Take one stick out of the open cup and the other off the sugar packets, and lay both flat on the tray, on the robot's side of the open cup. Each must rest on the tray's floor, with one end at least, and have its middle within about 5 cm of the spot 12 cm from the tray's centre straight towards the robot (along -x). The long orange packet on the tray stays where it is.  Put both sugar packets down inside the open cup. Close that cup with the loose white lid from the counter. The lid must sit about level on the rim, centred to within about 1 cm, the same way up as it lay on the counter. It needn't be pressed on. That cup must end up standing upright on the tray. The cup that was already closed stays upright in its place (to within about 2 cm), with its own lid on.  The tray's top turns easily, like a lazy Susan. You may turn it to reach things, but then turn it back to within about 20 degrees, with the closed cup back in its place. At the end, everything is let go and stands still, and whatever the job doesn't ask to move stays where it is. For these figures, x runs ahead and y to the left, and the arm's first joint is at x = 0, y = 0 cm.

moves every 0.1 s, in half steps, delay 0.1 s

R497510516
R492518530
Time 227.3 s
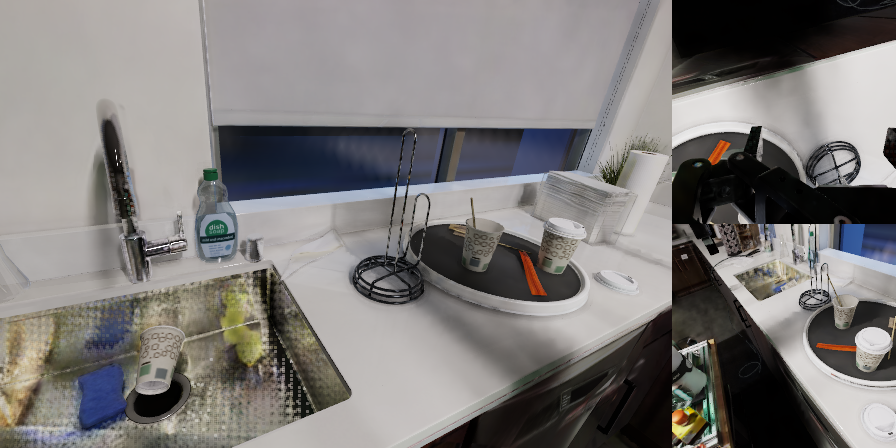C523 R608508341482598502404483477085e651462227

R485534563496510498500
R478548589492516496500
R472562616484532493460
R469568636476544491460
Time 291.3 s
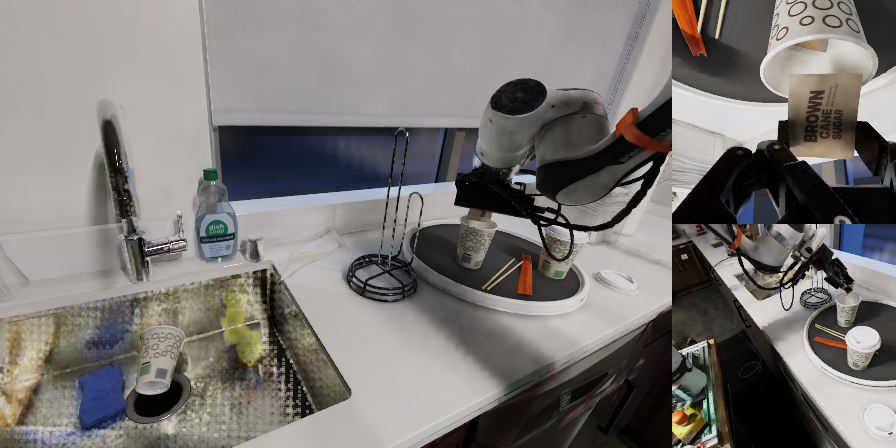C523 R593561436530570565409501541050e613457304

R504544500
R502550500
R502548500
R500542500
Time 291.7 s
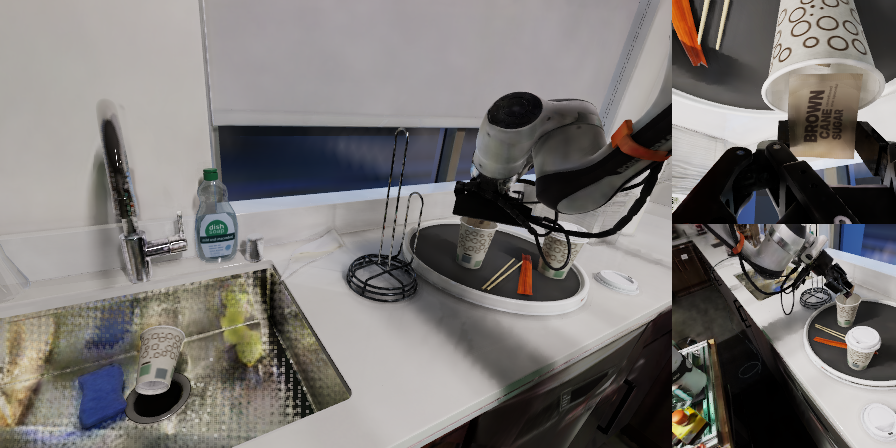C523 R593566436531569565409501542050e611459305

R500528502
R500514502
R500504504
hold
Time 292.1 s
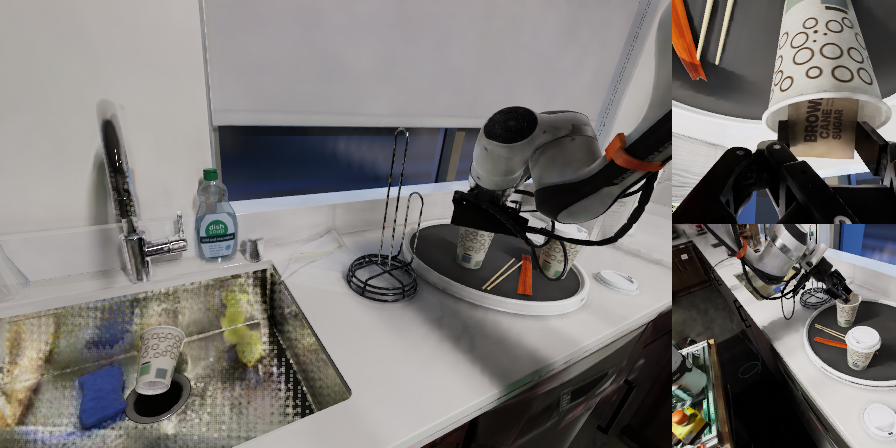C523 R593571435531570565409502542050e609460307

hold
hold
hold
hold
hold
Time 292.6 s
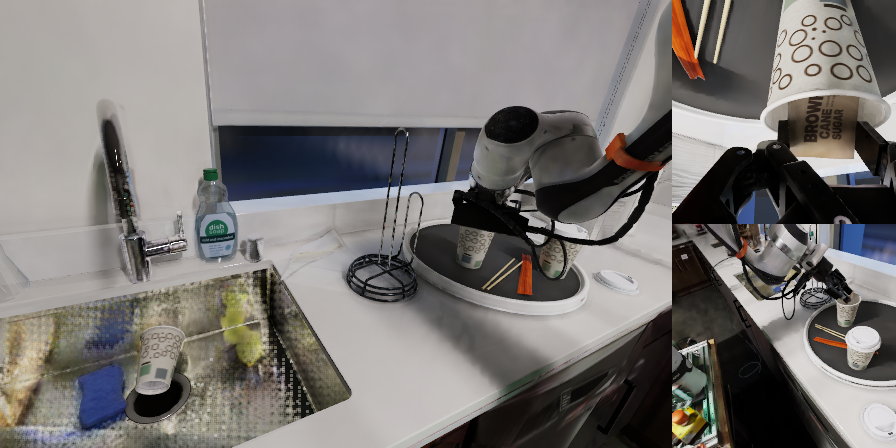C523 R593570436530570565409501541050e609460307

hold
hold
hold
R498500498500500500514
R498500498500500500506
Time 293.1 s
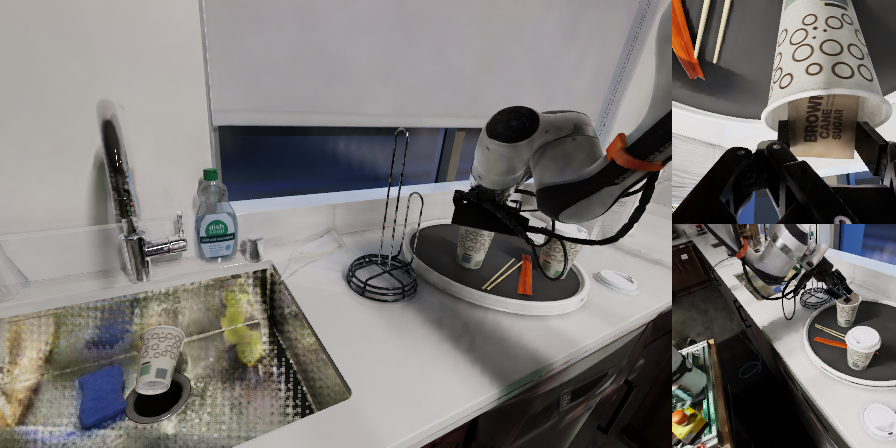C523 R593570436530570565409501541050e609460307

R498500498500500500506
hold
hold
hold
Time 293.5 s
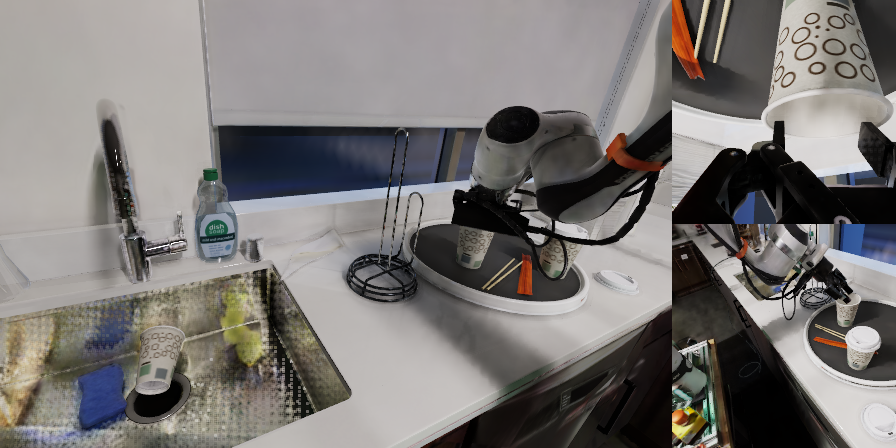C523 R593570436530570565409501541055e609460307

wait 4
R502482500
R502462500
R508450494496500502500
R517442483492500502500
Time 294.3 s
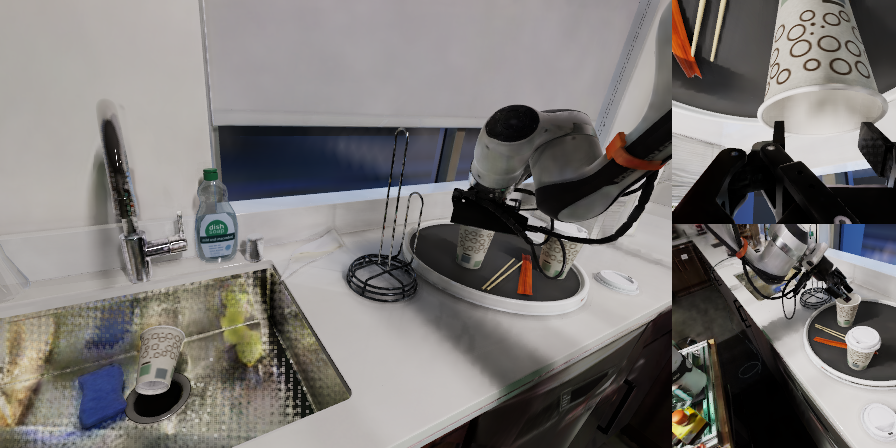C523 R593569436530569566409500541055e610460307

R548452454480498507460
R572466426469498512460
R601492393455498518460
R614510372447496525460
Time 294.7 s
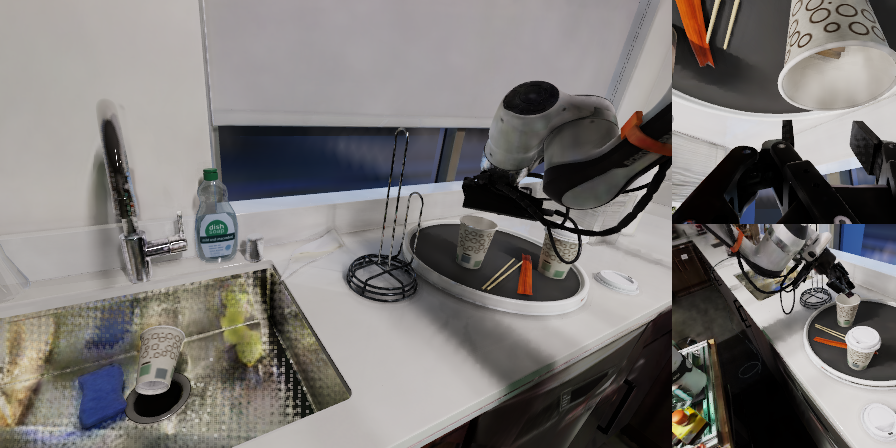C523 R598563434527575561409500541040e616457304

R610544370443496527468
R600574375443496527476
R588602385443496527485
R581622396443498525494
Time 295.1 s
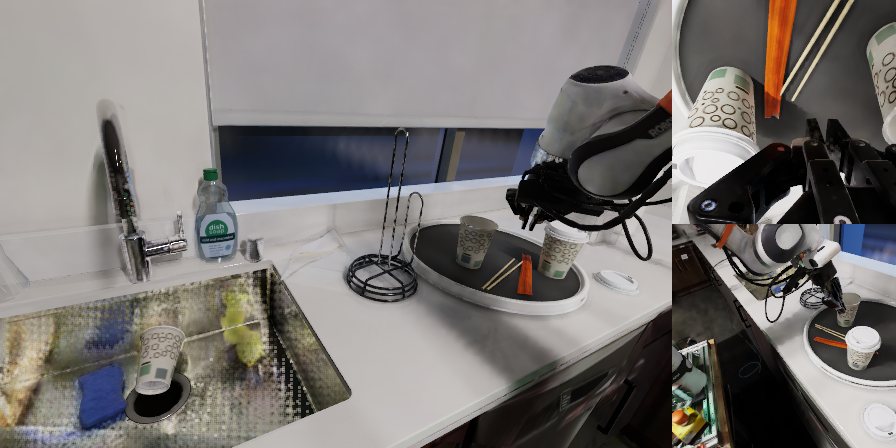C523 R616570420518591538409500542006e626453299

R562622417453498520500
R545618438463498516500
R522604461476498509500
R507592476484498507497
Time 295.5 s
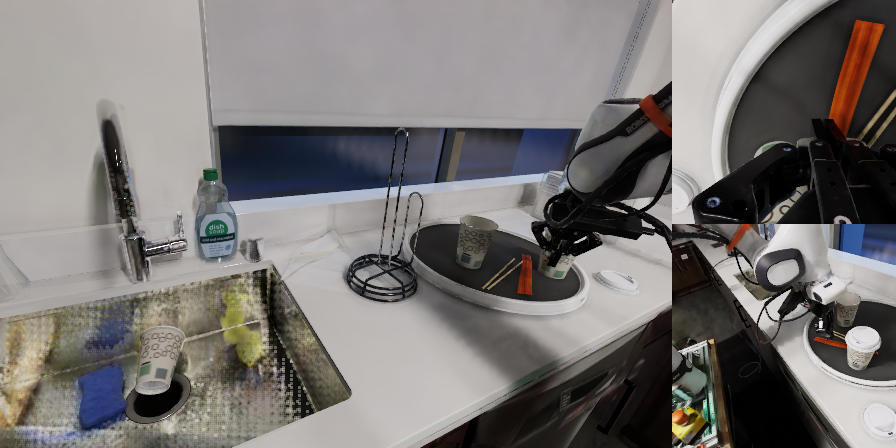C523 R627586409509598518409501542002e626454303

R497560488492498504497
R494534498
R496512502
R498502504
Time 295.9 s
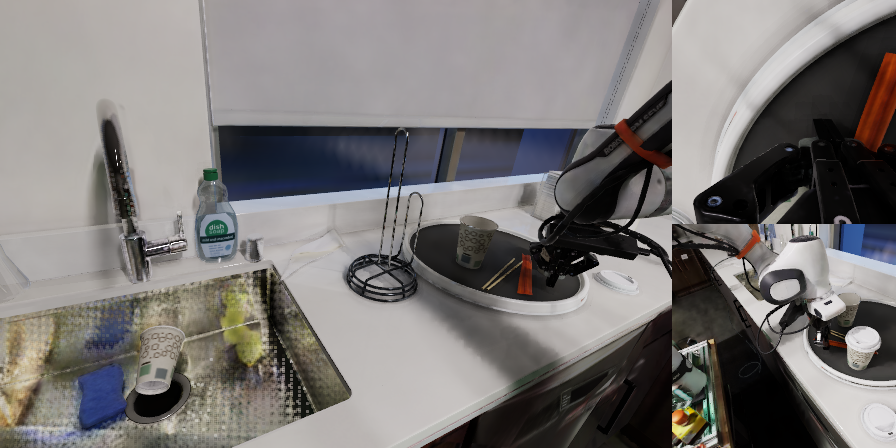C523 R627595406509599513409503542000e623457308

hold
hold
hold
R498510500
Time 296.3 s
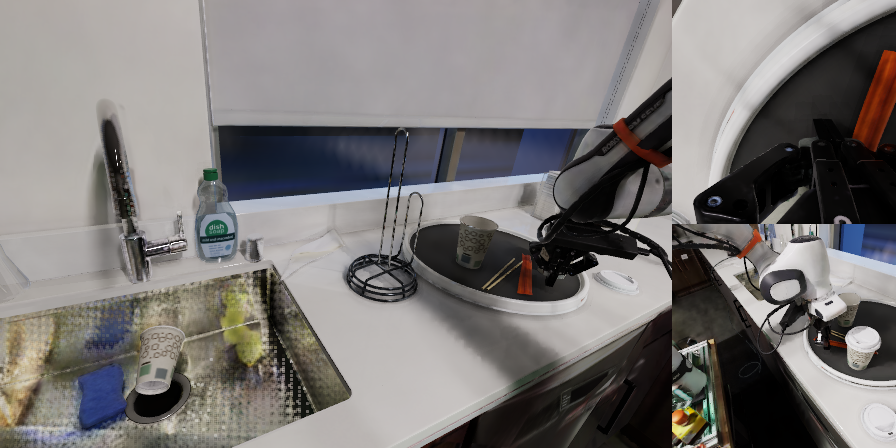C523 R627595407508599513409501542000e623457309

R498520498
R498524500
R500526502
R502524502
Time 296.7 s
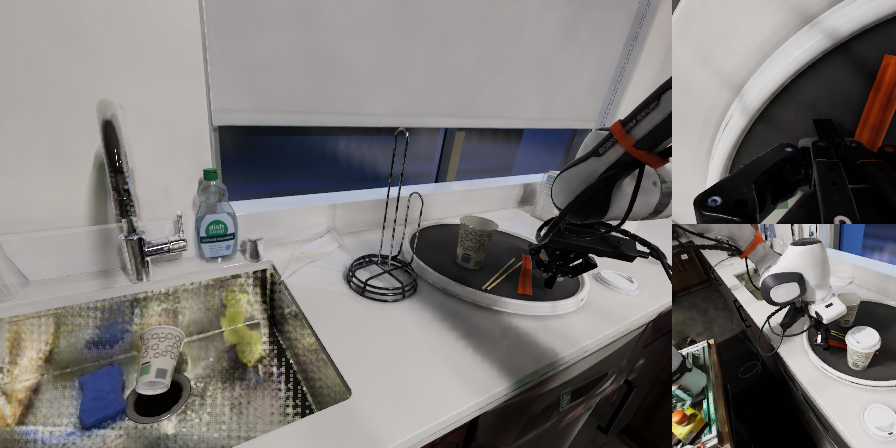C523 R627597406506599513409501541000e623458310

R502520504
R502518504
R502516506
R512518509
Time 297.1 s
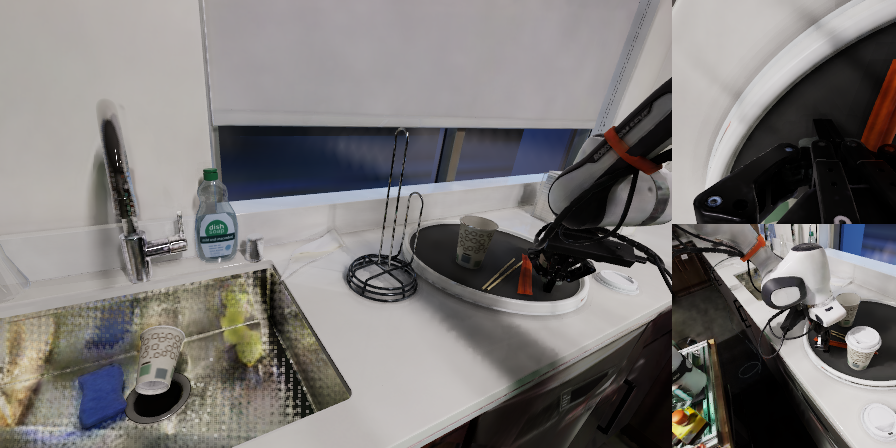C523 R627599406506599513409501541000e622459311

R523520515
R531520518
R533522520
R529524521
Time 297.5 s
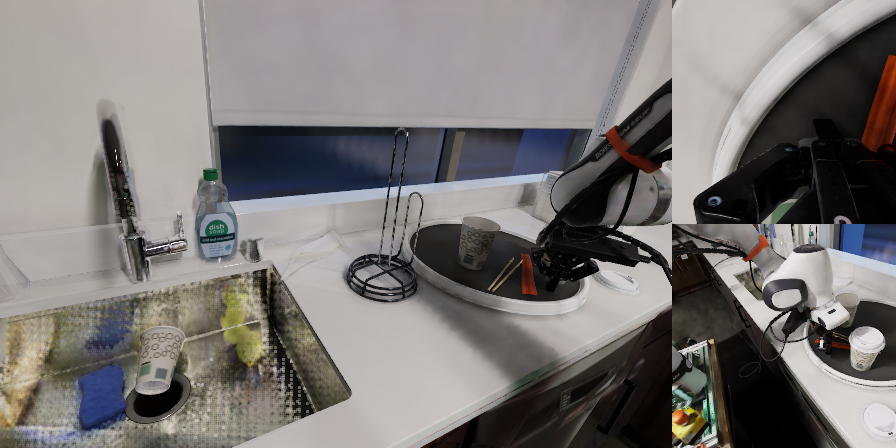C523 R630599408506599513409500541000e623459312

R523526517
R515526511
R510530509
R508530510
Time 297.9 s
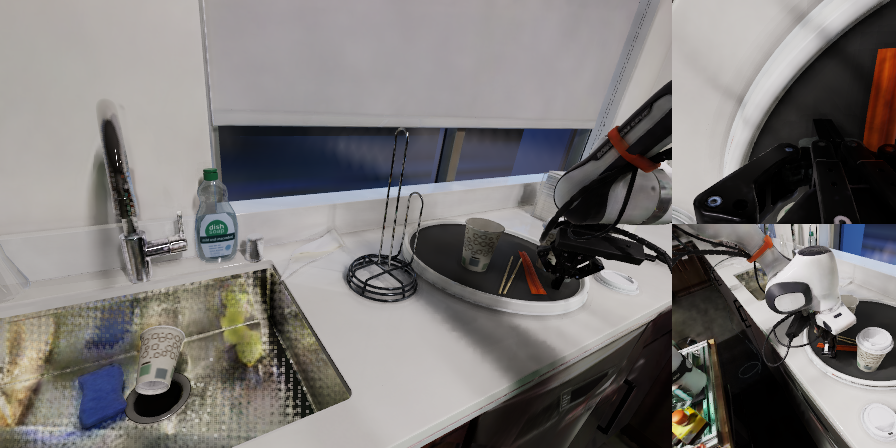C523 R635599410506599514409500541000e624460314

R510530509
R508530510
R504530506
R498528502
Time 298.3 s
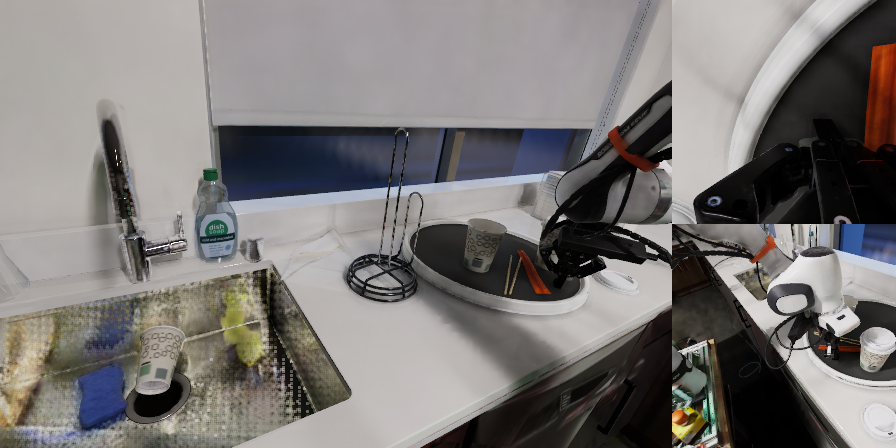C523 R637599412506599514409499541000e624461315

R494528498
R492528496
R500500500500500500500
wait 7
R500482500
R500464500
R506452494500502500500
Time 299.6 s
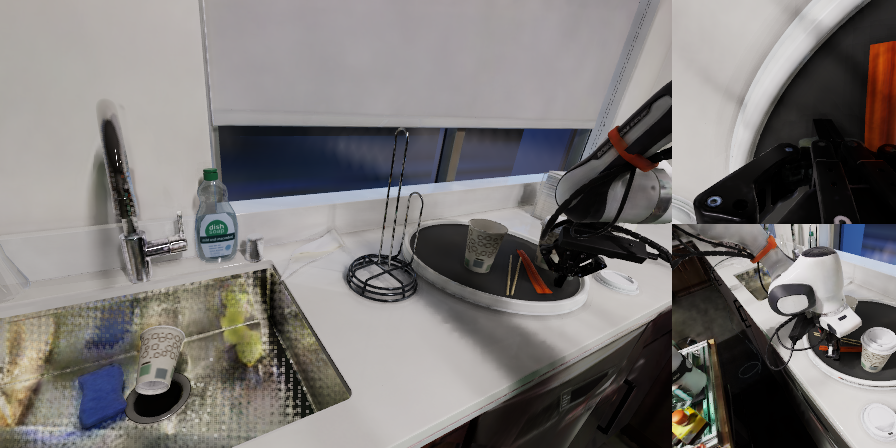C523 R637599413506599515409499541000e625461315

R513442485500506502500
R542444464500518504540
R567450445500530506540
R598460427500548508540
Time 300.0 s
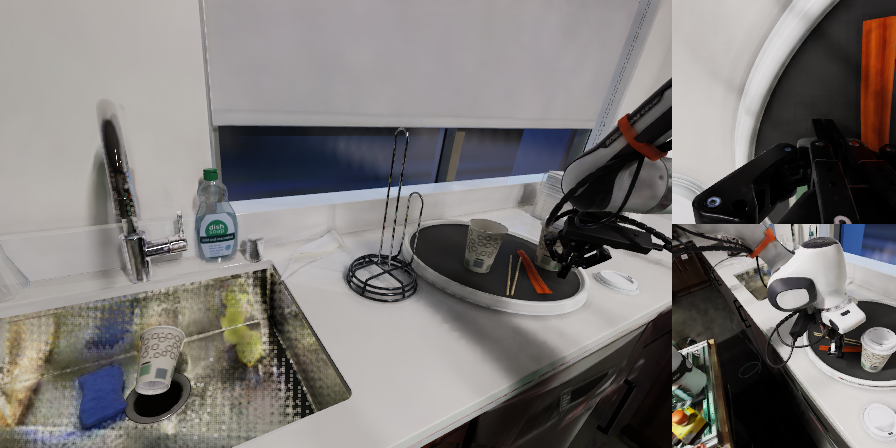C523 R640593414505598517411497545006e627459312

R618468418501560512540
R625476432501570512540
R624482450499576512540
R611488480497580512540
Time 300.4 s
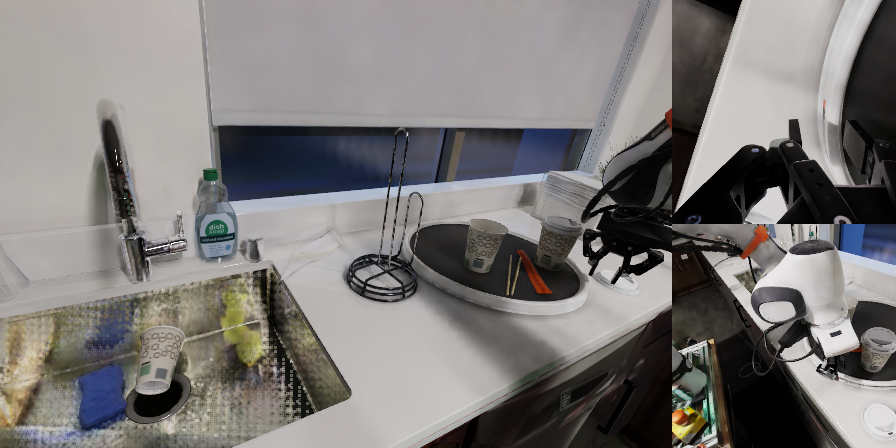C523 R659590407506598516427493568040e632456308

R602496505493582512540
R598502537489582511533
R599512559484584509525
R602526573482584509517
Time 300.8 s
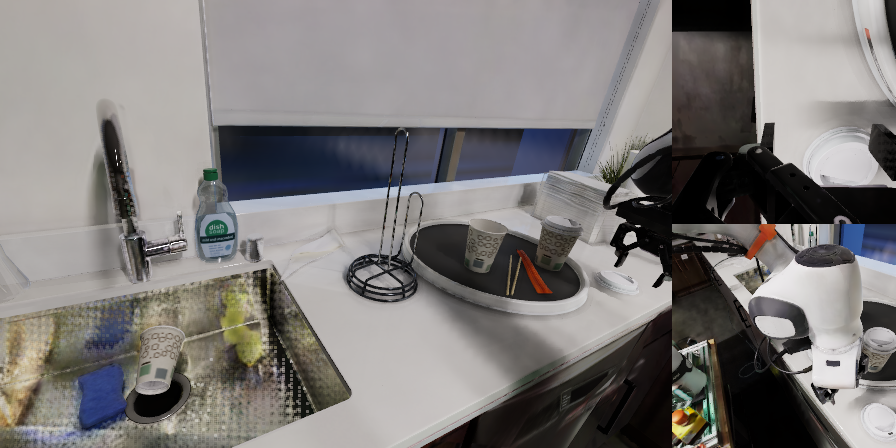C523 R675588407505599512460490591073e635458310

R604536581482584509508
R600548579484578507500
R598554575484572507500
R575556558486556505500
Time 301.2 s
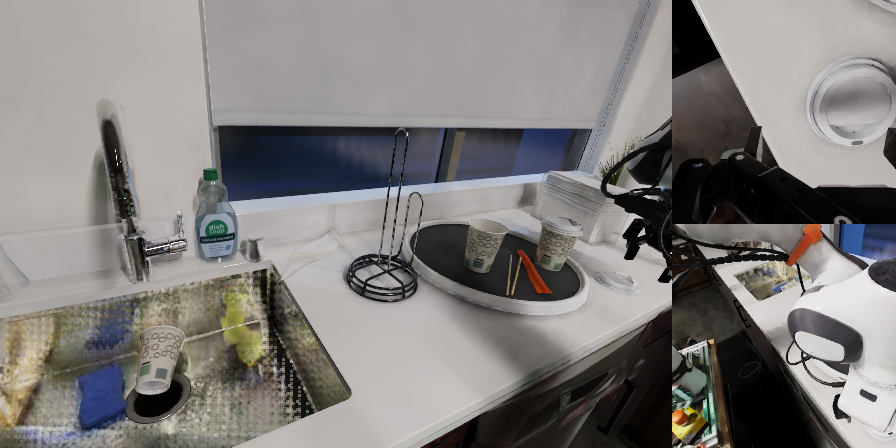C523 R689591417502600505499495600086e636467324

R556556545490542504500
R532556530492526502500
R513556519494516500500
R503538512496510500500
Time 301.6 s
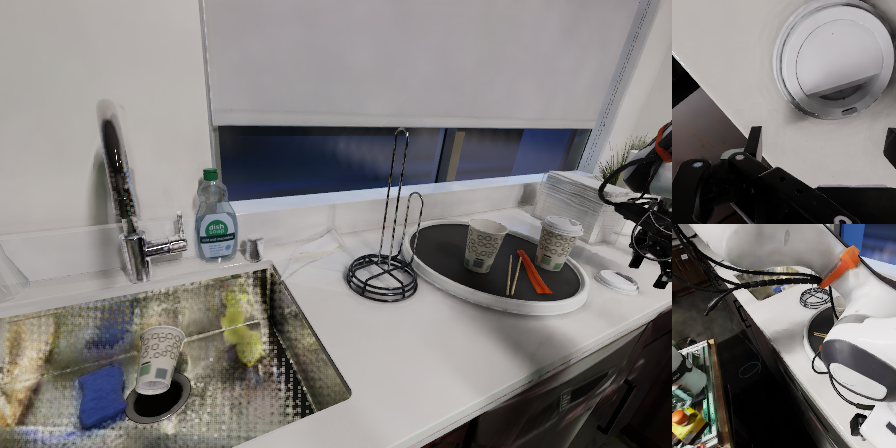C523 R698600422500600501518499598086e639478334

R498518508496508500500
R500502508498508500500
R502494506500508500500
R500492504500506500500
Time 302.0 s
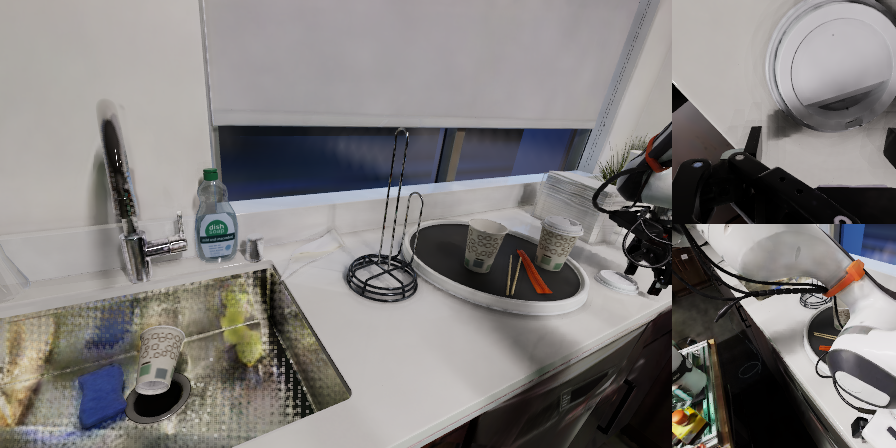C523 R698605423500600500519500598086e639482337

R500494502498506500500
R500496500
hold
hold
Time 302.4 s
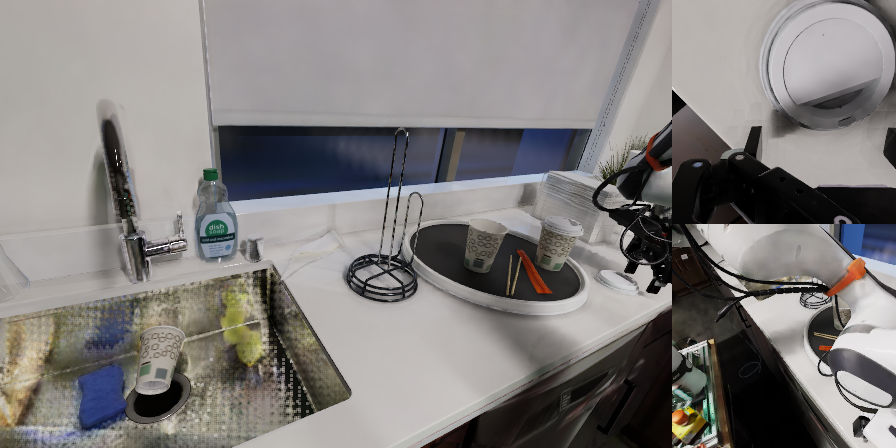C523 R698604424500600501522499598086e639482337

hold
hold
hold
R492500498500508498500
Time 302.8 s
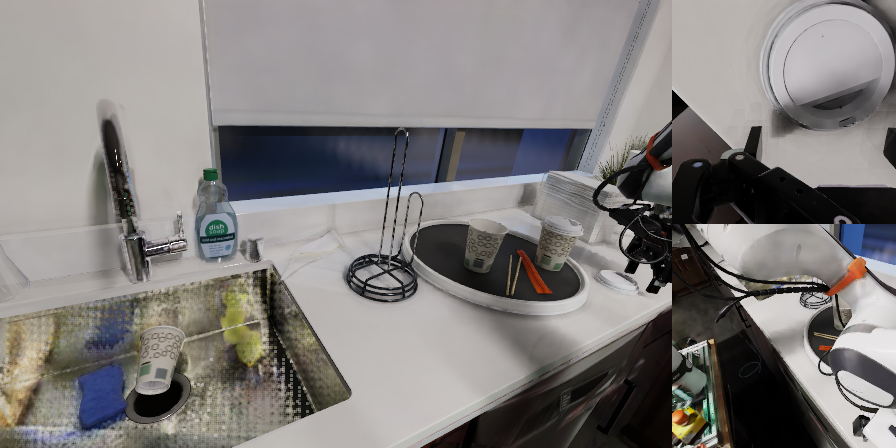C523 R698604424499600500523500597086e639482337

R482500499500516498500
R462500506500518498500
R446498511500514498500
R438498511500508498500
